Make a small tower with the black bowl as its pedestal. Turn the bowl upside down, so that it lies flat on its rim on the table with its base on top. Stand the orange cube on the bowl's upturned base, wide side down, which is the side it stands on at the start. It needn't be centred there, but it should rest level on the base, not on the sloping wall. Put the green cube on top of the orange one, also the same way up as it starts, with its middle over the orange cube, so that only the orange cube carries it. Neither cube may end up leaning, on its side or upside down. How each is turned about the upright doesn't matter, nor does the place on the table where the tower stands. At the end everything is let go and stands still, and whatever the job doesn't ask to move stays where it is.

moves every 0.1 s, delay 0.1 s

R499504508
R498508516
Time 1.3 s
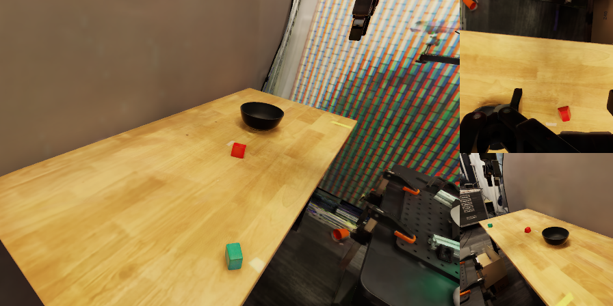C533 R570508384510599503448508415082e669429326

R496519538499501502500
R494529559498502503500
R493538576495503506487
R492544585493505507487
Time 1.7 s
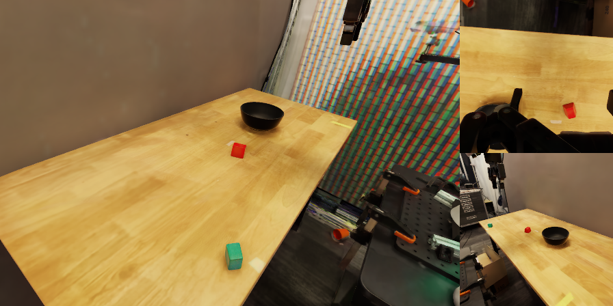C533 R569513393508600501446505416081e666429330

R489545586491506509480
R484543584489507511489
R481542583489507512481
R480542583489508513490
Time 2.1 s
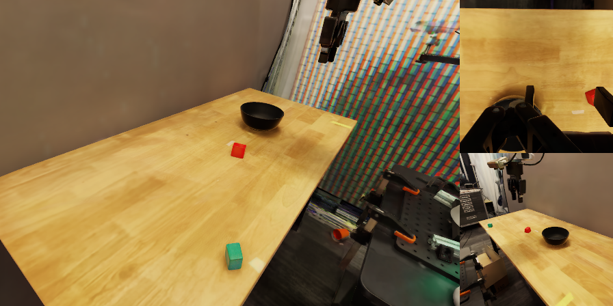C533 R569528419498600491439492421059e654430345

R479543583489508513482
R479545584489508513490
R478547585490507512486
R478549585491507512494
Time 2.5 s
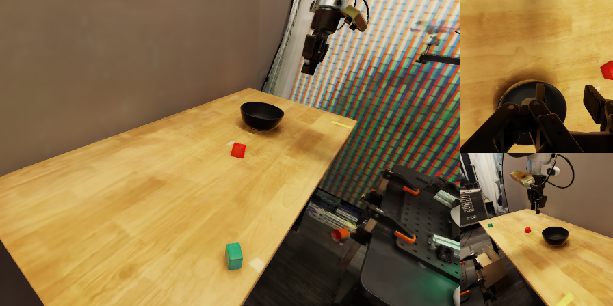C533 R566540439486597482434477428041e643435360

R477551583493505510495
R477552580494504508500
R478550570496502505500
R478547560497500504500
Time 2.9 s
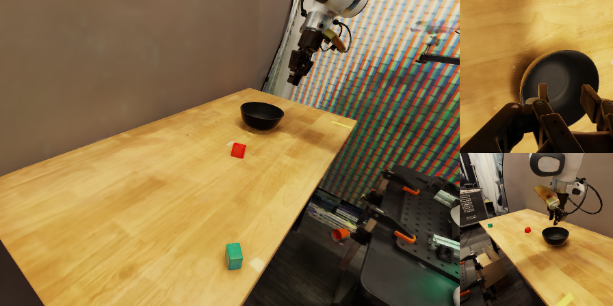C533 R563555461476594477432467435036e634447378

R479540544497499503500
R480534532497498502500
R483524519498498502500
R486516511498498502500
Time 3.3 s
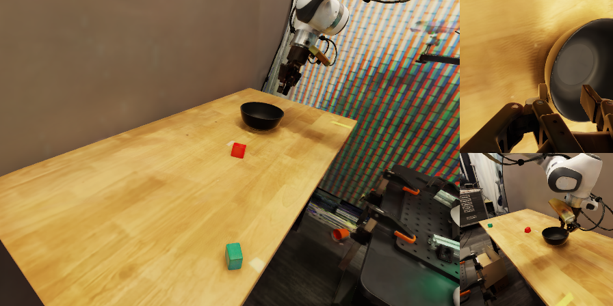C533 R559568473475594476431466436036e628460390

R490507505498498502500
R493501504498499502500
R496498502498499502500
R497497501498499502500
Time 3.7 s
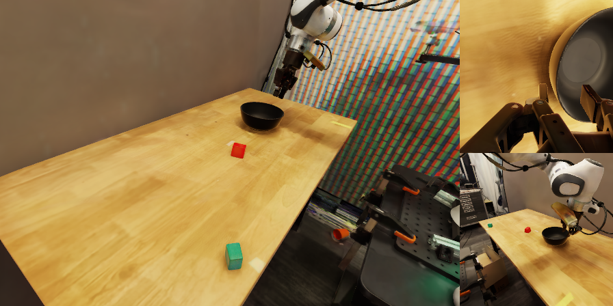C533 R557572475475594476432466435036e626464392

R497497501498499502500
R498498500498499502500
R498499501
hold
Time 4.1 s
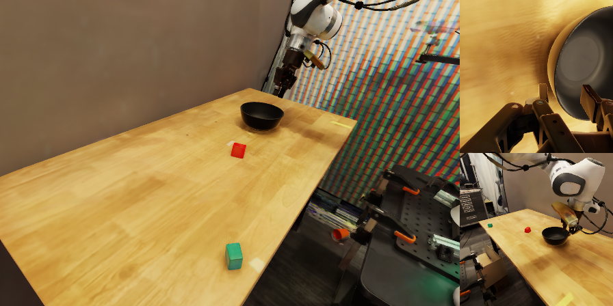C533 R556571475475594475432465435036e626465393

hold
hold
hold
hold
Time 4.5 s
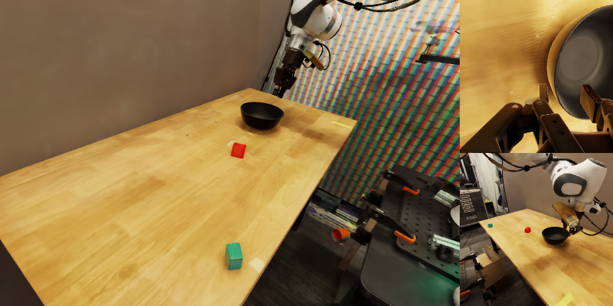C533 R556571475474593474433463435036e626465393

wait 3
R501505498
R502511496
R499528491
R497543487
R492554485501501500493
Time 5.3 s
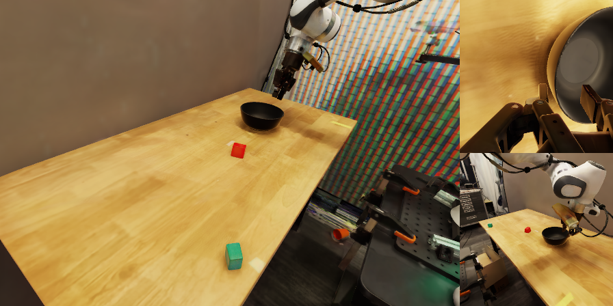C533 R556574474474593473433462435036e626467394

R489559486502501500493
R489548489503501500494
R491536493503501500500
R495520497503501500500
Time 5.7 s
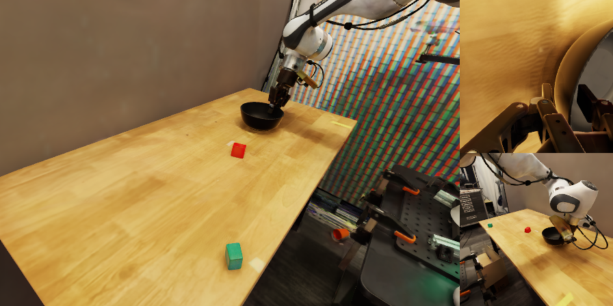C533 R553590469474592471433461436028e623472396

R498510500503501500500
R499503502504501500500
R499501503504501500500
R499502502503501500500
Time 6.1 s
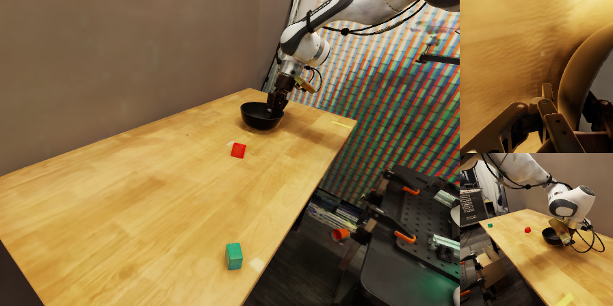C533 R552593469474592472433462436028e622474396

R500502501503500500500
R499502501503500500471
R500502500503500500471
R501502499502500500475
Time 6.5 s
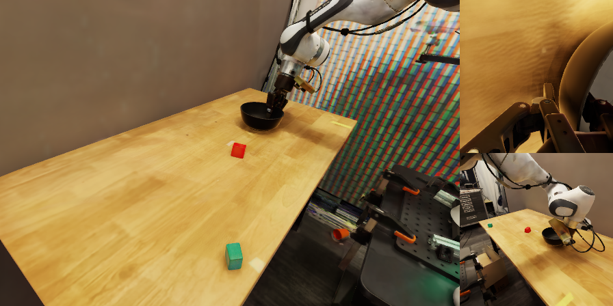C533 R552593469474593473433462436020e622474396

R502501498501500500484
R503499498500500500493
R503501499500501499493
R503501499500501499493
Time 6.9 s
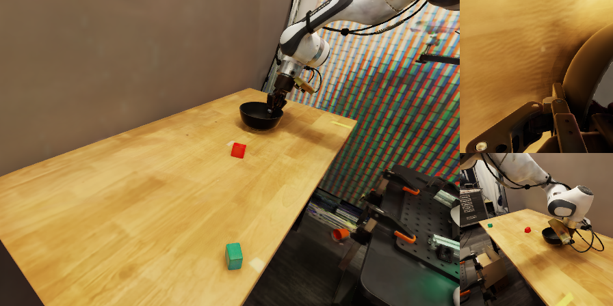C533 R551593469473593474434463435006e622473396

R503501499
R503501499
R502501500
R502501500
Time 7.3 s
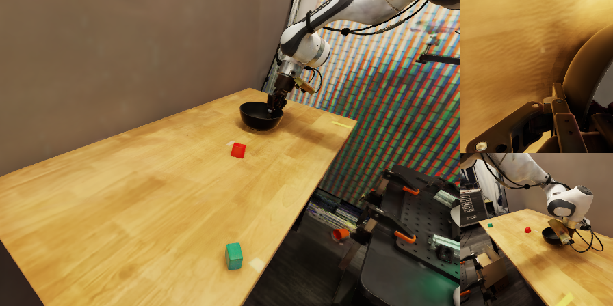C533 R552593469473593474433463435006e622473396

R502501500
R502501500
R502501500
R502501500
R502501500
R502501500
R502492500
R502483500
R504463503508499491494
R506443505515499484494
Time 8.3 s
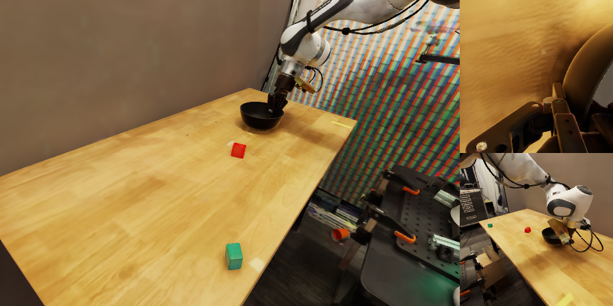C533 R553593469474593475432464436006e621471394

R504431504523499477494
R502426502527499474494
R504434501529499472494
R507444502530500471494
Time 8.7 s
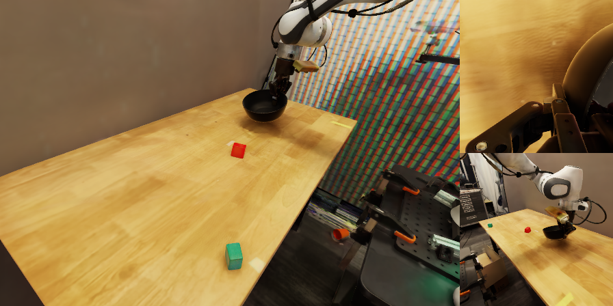C533 R556576473499600496428496430006e617463384

R511455506530500471494
R513461509530500471494
R514465511530500470494
R515467512529500469494
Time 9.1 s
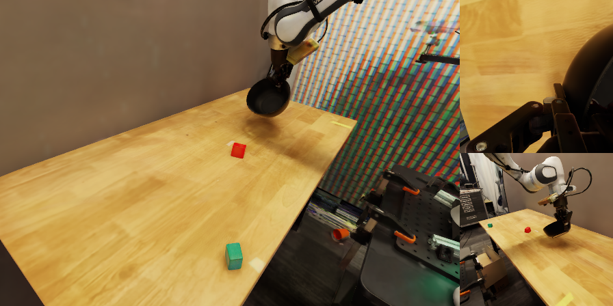C533 R559563474528592528434540436006e611458370

R514471513530501469494
R512476515530501468494
R510479516531501468494
R507479517532500467494
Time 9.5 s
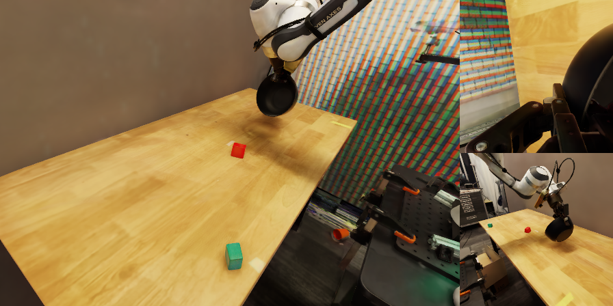C533 R565555476553568551452574453006e603461361

R503482517532500467494
R500485517532500468494
R496492515530500470494
R494497514529499472494
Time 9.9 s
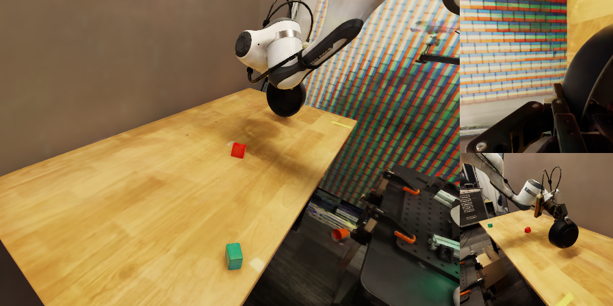C533 R571551479569531566478595478006e593473355

R492502512525499475494
R491506510523499477494
R489509508519500481494
R488512507516500485494
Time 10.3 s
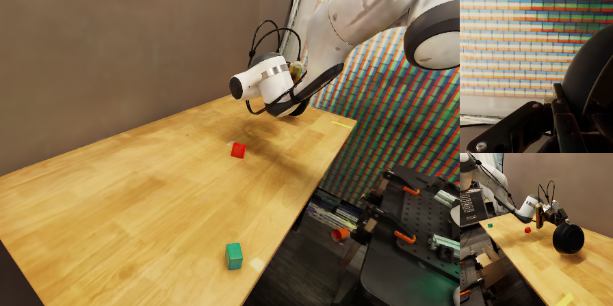C533 R573552482572499570501600500006e586489353

R487513505511500490494
R488512504507500494494
R489509503503500497494
R491505503
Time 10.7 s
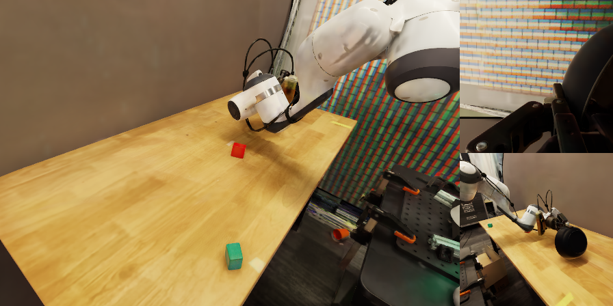C533 R572556482570484570511599511006e584501353

R492503502
R493502502
R494504502
R494505501
